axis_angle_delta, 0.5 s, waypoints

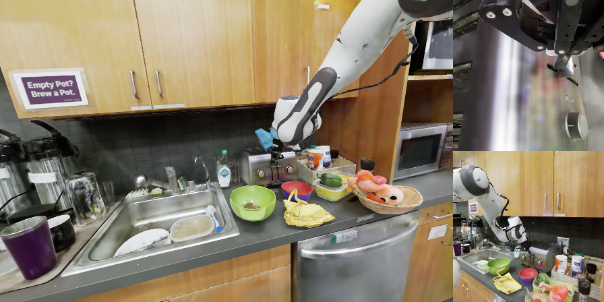R 712 11 171, 48 -14 -87, -84 21 -49, 0. Camera 80 537 409, 90 -38 -21, -40 -91 -8

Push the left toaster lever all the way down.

position: -0.2 0.0 -4.6; rotation: -0.37 -0.14 0.92 1.1
